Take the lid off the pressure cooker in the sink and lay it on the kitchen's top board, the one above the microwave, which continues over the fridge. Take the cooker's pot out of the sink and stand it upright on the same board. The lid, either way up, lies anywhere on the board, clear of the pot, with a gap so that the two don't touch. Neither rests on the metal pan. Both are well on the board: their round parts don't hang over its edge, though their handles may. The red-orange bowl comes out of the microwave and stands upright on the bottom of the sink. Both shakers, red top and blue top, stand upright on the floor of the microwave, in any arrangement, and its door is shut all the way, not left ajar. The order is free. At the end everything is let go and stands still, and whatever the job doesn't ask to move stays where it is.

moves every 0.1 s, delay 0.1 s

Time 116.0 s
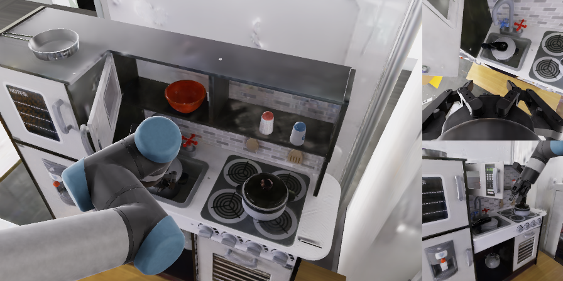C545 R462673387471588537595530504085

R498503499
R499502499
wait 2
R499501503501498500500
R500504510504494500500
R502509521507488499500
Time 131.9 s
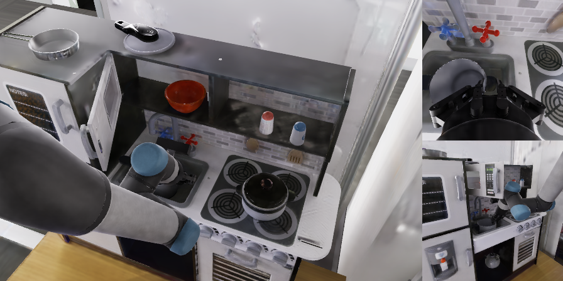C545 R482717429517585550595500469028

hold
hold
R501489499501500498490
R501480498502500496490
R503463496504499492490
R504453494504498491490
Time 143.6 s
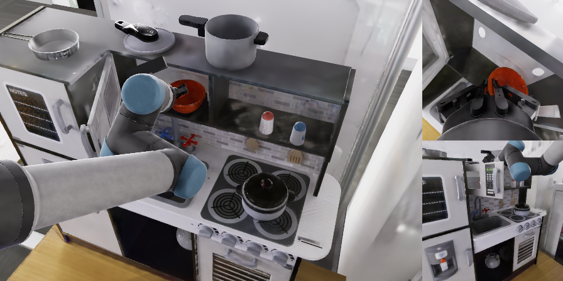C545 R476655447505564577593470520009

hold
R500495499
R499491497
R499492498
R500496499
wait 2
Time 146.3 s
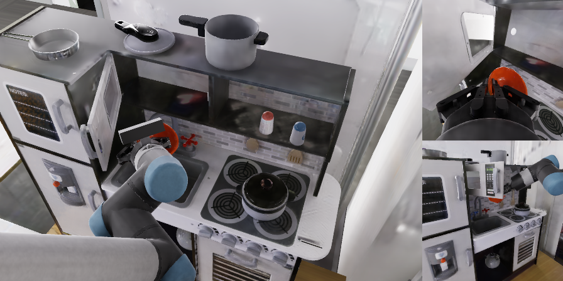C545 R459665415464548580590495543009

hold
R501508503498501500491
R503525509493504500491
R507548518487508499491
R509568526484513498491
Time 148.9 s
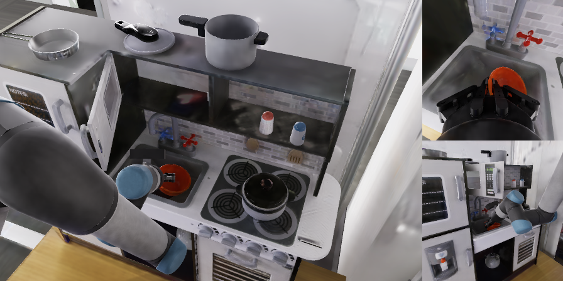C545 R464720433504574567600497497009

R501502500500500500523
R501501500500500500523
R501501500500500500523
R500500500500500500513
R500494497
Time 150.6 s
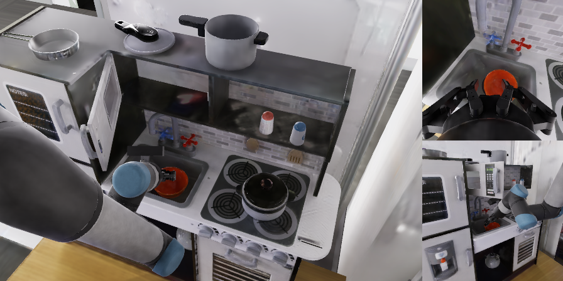C545 R465711428504573568600498496060

R509473484508502503500
R514469479510504504500
R517467478510504504500
R518470479509504504500
R516474481508503503500
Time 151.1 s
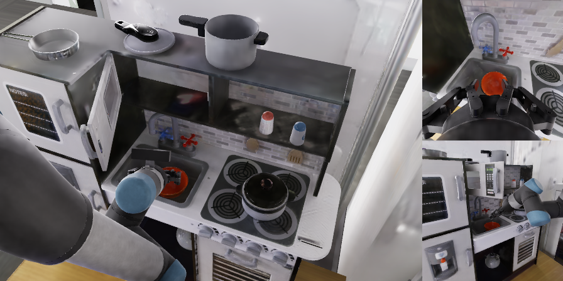C545 R470699420504564576600504492060

R510486489505502502500
R504494495
hold
hold
R524489502503504498500
R584463504509515495500
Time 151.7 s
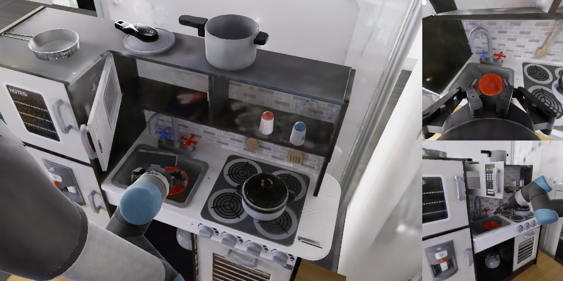C545 R474693417504560580599507490060

R654428496517528490500
R620444493513522493500
R628434475515523491500
R626429462516523491500
R609439466514520492500
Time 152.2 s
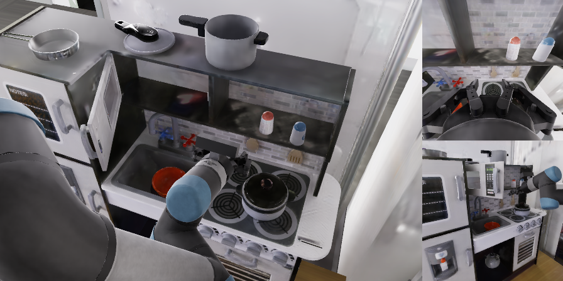C545 R527667413538540584591501459060

R559466476508511495500
R520489491502504498500
R516492493502503499500
R501502500
hold
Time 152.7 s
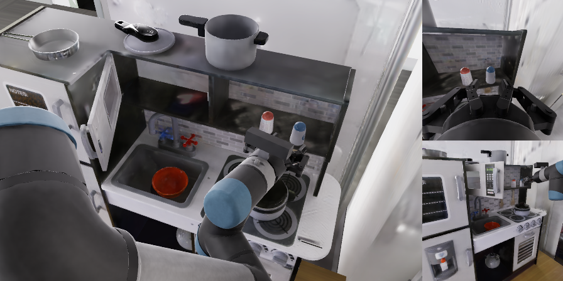C545 R550653404553528580584500445060

hold
hold
R511505514
R528512539
R533516550
R520511533
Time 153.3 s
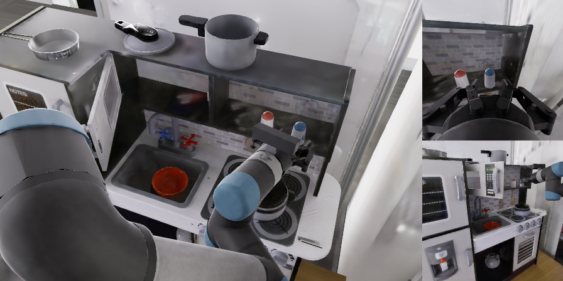C545 R556655412553528580584500445060

R505505510
hold
hold
hold
R499501501500500500460
R499501500500500500460
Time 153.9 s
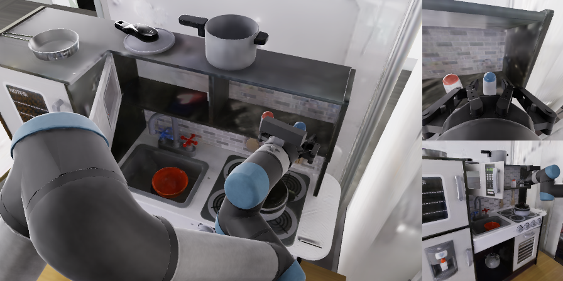C545 R559657417553528580584500445059

R499500500500500500460
R500500500500500500460
R500499501500500500470
R500499500500500500470
R500499500500500500470
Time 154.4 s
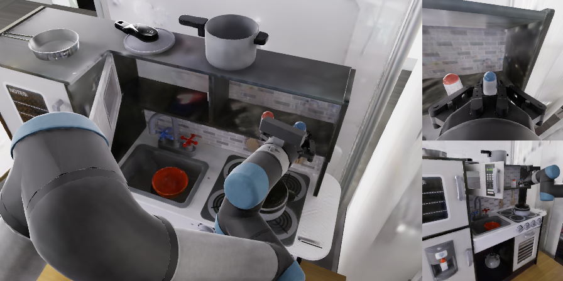C545 R559657417553528580584500445031

hold
R500494499
R499490497
R499491498
R499496498
hold
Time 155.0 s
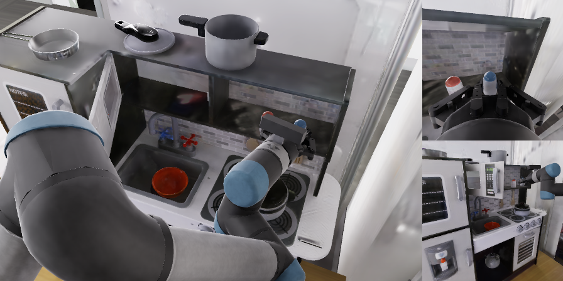C545 R559655417553528580584501445031

hold
R500498500
R500498500
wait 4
R483485494501497499490
R448462484503491497490
R433453479504489496490
R455470486502493497490
R486491495
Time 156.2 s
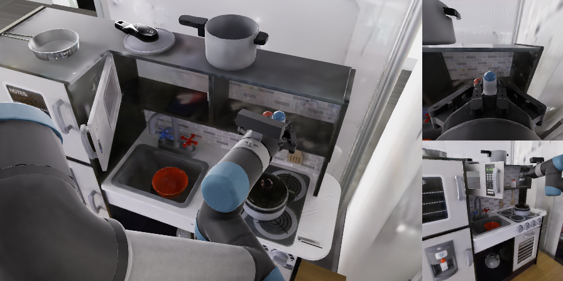C545 R543644412546523586588499453031

hold
hold
hold
R471499510500494501490
R408495527500483501490
R350492535500473501490
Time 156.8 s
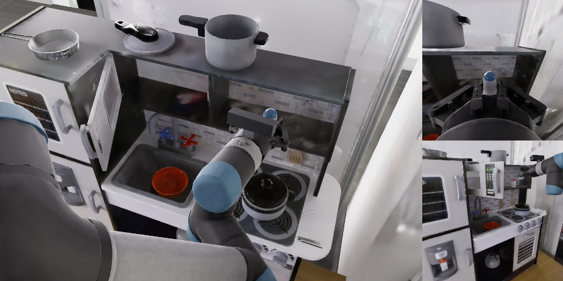C545 R534642413541524588591499458031

R388494523500480500490
R424496510500486500490
R472499503500495500490
R478499502500496500490
hold
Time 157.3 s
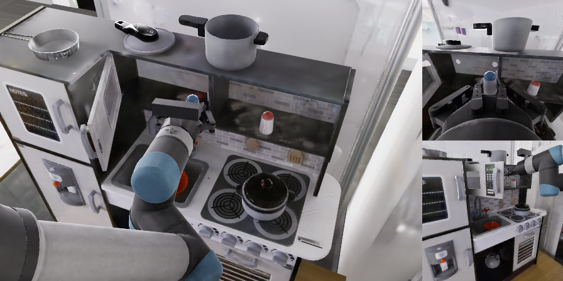C545 R494640421518524595598500481031

hold
hold
R495504513500499500490
R483513543499495501490
R463526580498491501490
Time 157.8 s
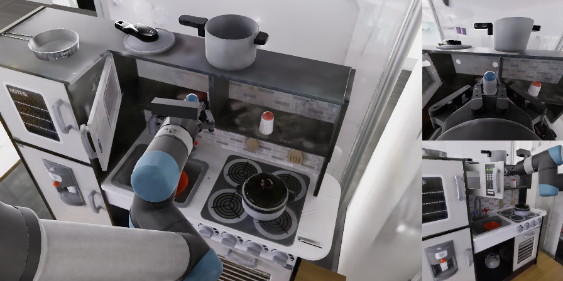C545 R493640424517524596598500483031

R443537601497488501490
R434540597497489501490
R447532569498492501490
R473517533499496501490
R493507509
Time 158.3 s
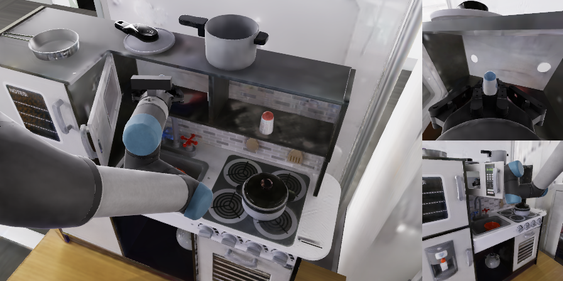C545 R471654460503527596600500497031

R500503500
R500502500
R501502500
R501502501
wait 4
R500503500
R500504500
R500505500
R500505500
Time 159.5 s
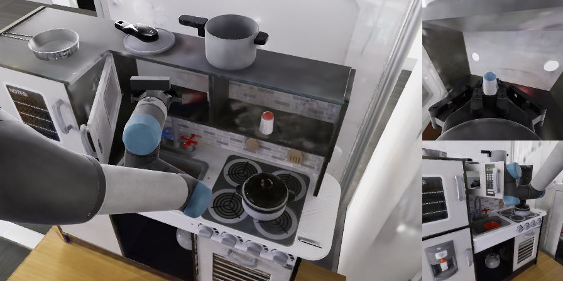C545 R470655461502527596600501498031

R500504500
R499503500
R499501499500500500519
R500501499500500500519
R500500499500500500519
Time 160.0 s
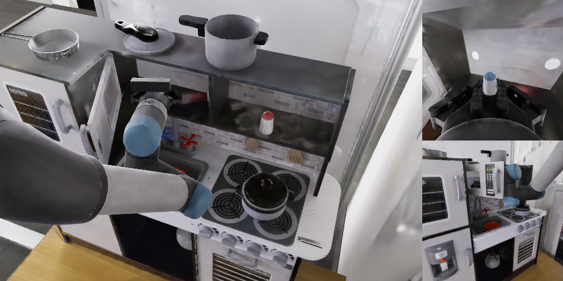C545 R470657461502527596600501498034

R500500500500500500514
R499494492
R499489484
R500477469501502499510
R502470460503504498510
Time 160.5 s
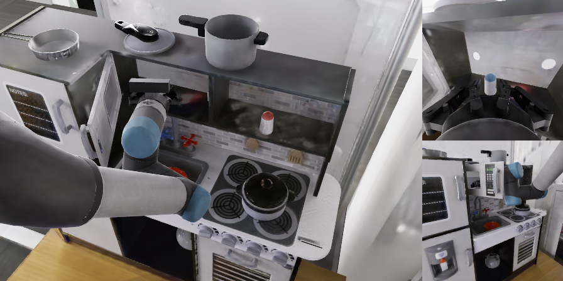C545 R469655458502527596600501498050

R507462451505508497509
R512460449507511497500
R517459447508513497500
R519459448508512497500
R518464454507510497500
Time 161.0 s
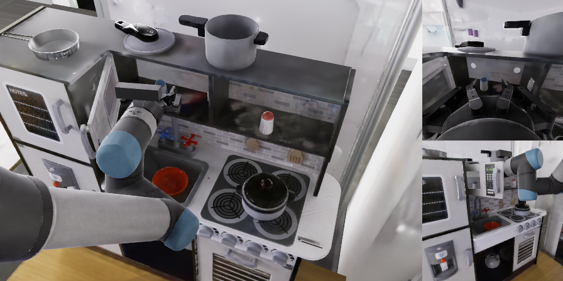C545 R474639436517518597599498483060

R516468460506509497500
R509481477504506498500
R504490490502503499500
R500498499
hold
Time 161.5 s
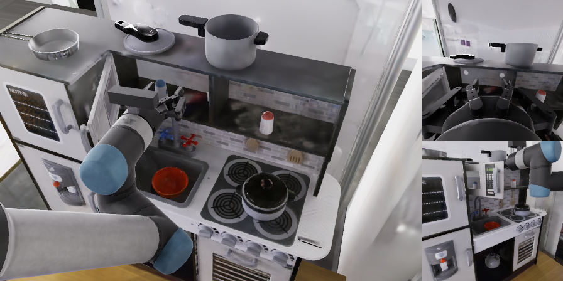C545 R479629424527511596596496473060

hold
R534512499497506502500
R608544491492521506500
R599541491493519506500
R626558476491525507500
R602551473492521506500
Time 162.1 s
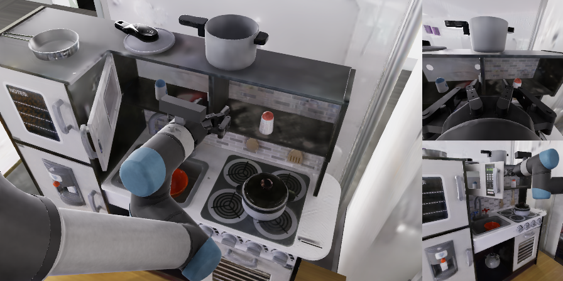C545 R510642420545521587589499454060

R585544476494517505500
R522514492498505502500
R501501500
hold
hold
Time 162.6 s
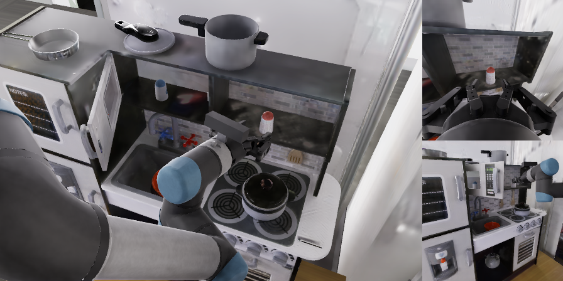C545 R532653414557528577581500441060

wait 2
R511504513
R529513537
R535518547
R522513531
R506506510
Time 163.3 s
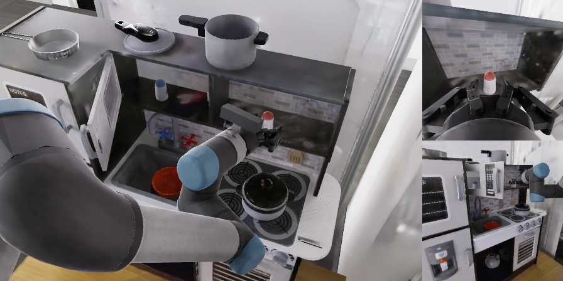C545 R541656426557528577581500441060

R499502500
hold
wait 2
R499500501500500500460
R499500501500500500460
R499500500500500500460
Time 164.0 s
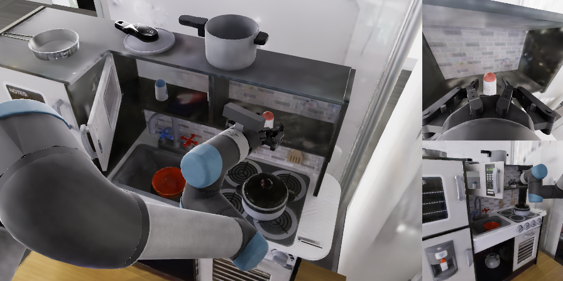C545 R541657427557528577581500441051

R500500500500500500460
R500500500500500500470
R500500500500500500470
R500500500500500500470
hold
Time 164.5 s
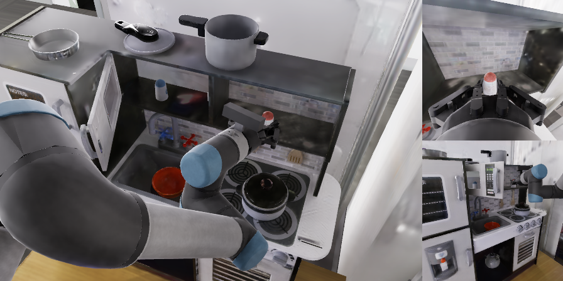C545 R541657427557528577581500441030

R500495498
R499491497
R499491497
R500495499
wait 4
R490494498501499499490
R462482494502497499490
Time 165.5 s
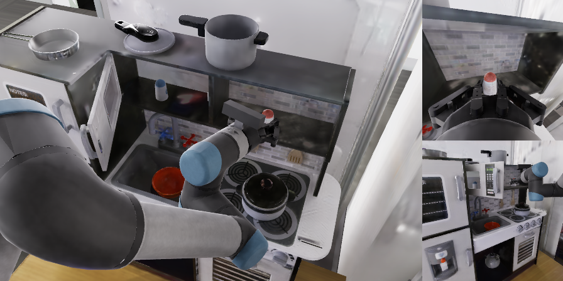C545 R541655426557528577581500441030

R426467487502494498490
R399458479503492497490
R392460472504491496490
R404468471504492497490
R434480478502494498490
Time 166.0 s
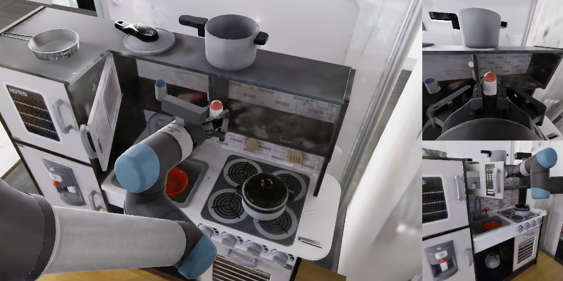C545 R505641418550523584586499449030

R468491490501497499490
R491498498
hold
hold
hold
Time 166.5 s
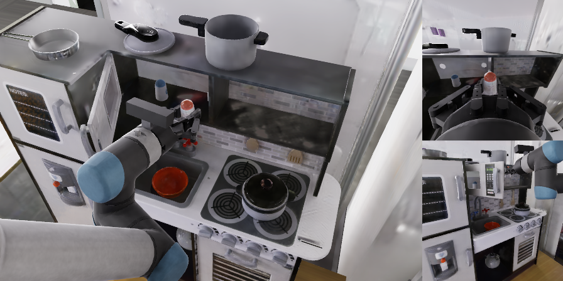C545 R493637414547521586588499453031

R500504512500498501490
R499514541498494501490
R495529576496489502490
R487542597495486503490
R481546594496487503490
R482537567497491502490
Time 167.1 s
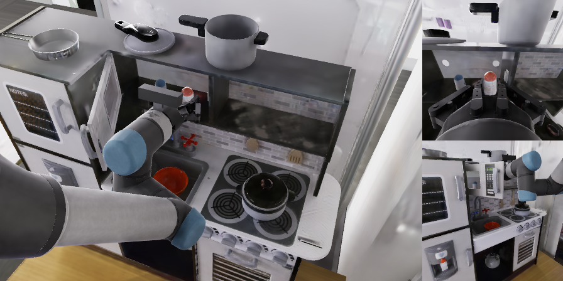C545 R489650445532526591594500467031

R490520532498496501490
R498507508
hold
hold
hold
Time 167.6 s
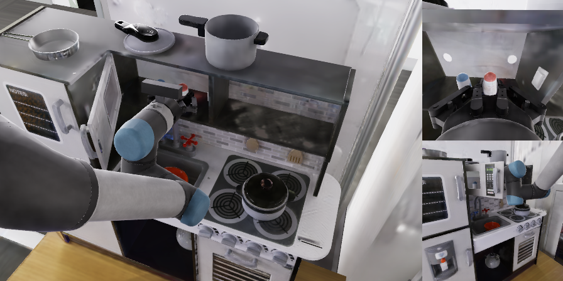C545 R486655453528528592595500470031

R501503500
R500504500
R500505500
R500505500
R500505500
R500504500
R500503500500500500520
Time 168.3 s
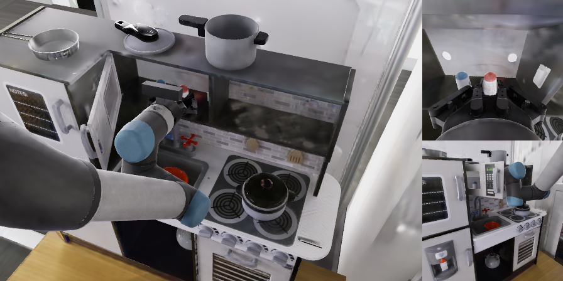C545 R486656453529528592595500470031

R500502500500500500520
R500501500500500500520
R500501500500500500514
R498495492
R496490485
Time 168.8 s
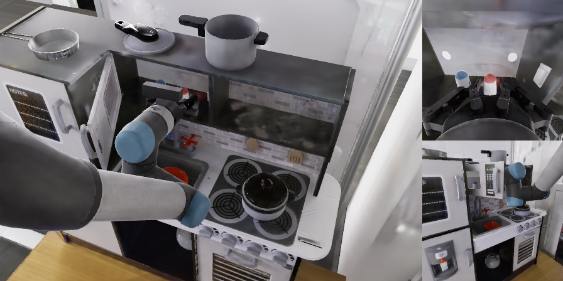C545 R486656452528528592595500470050

R491479472499500502480
R488472464497501504480
R481464458493504510481
R476462457490506514500
R467459460490509516500
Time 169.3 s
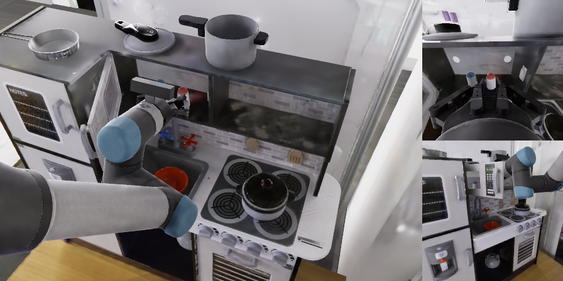C545 R481646439528536589594506467030

R462459463490510514500
R456460469491513511500
R455461472492514508500
R452461476494516504500
R451460478495516502500
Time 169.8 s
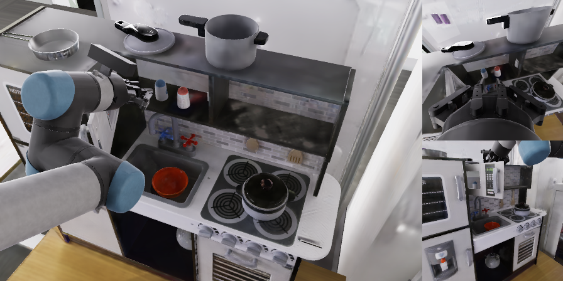C545 R463629424535555576584517448030

R450460481496517499500
R450461482496517499500
R456465485497515498500
R461468486498512498500
R478481492499507498500
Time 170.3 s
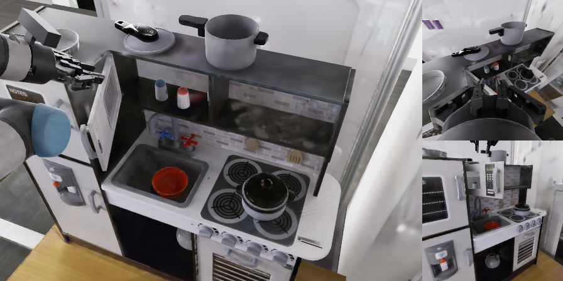C545 R441614416553559560568512428030

R490490496
R500497499
R500497500
R500497500
R500498500
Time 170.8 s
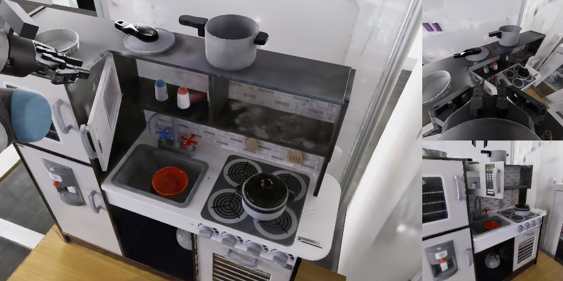C545 R437610414557559557565510425030

hold
hold
R496522497496501501500
R487562489487502502500
R484579485483503502500
R489552489488502501500
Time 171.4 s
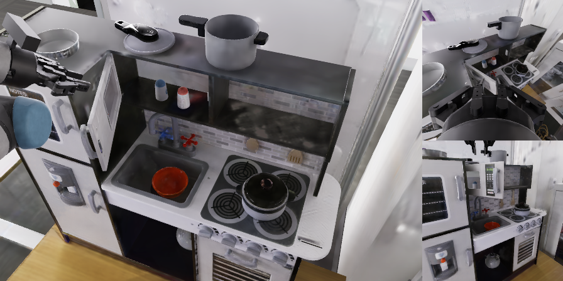C545 R435622412557565551564505423030

R497518496496501500500
R499503500
R499503500
R499503500
R500503500
R500503500
R500502500
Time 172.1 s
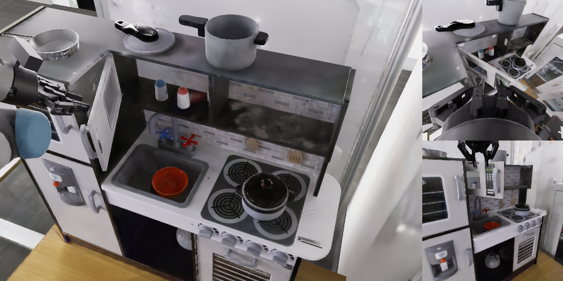C545 R433630410557568546563500422030

hold
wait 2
R506501501
R512500503
R516500504
R514500504
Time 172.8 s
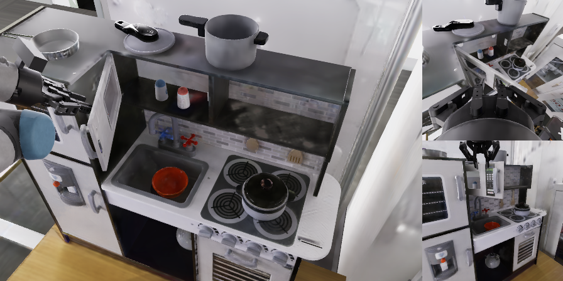C545 R436631411557568546563500422030

R514499505
R515499506
R516498507
R514498506
R513498507
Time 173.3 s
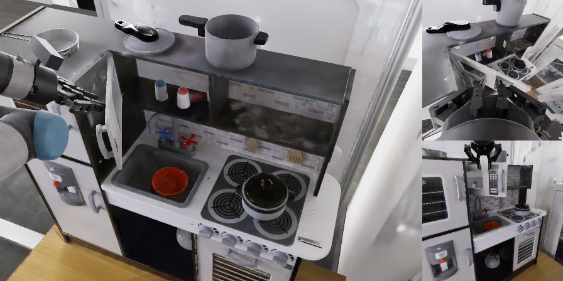C545 R442631413557568545563499422030

R514498508
R516498509
R514497508
R513498508
R513497509
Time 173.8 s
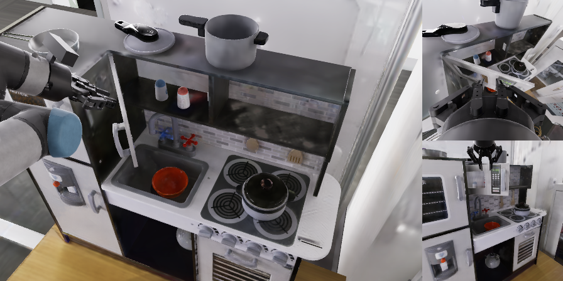C545 R447632416557568545563499422030

R515498510
R513497509
R513498509
R513497509
R515498510
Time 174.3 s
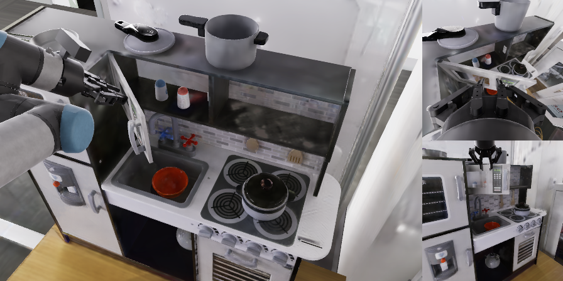C545 R453631420557568545563499422030

R513498509
R513498510
R513497510
R515497511
R513498509
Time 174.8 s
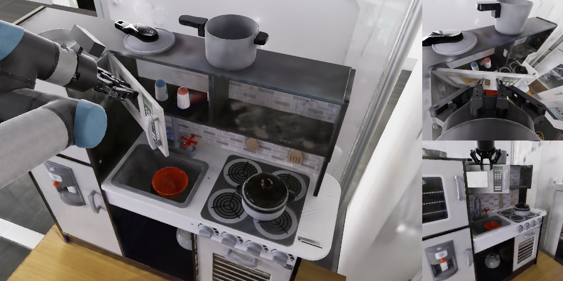C545 R458631424557568545563499422030

R513498509
R513498510
R515497511
R513498509
R513498509
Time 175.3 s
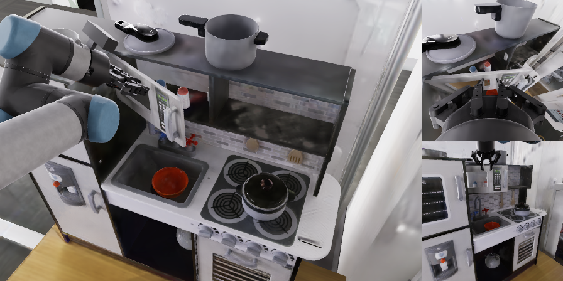C545 R464632428557568545563499422030

R513498510
R515497511
R513497509
R513498508
R514498508
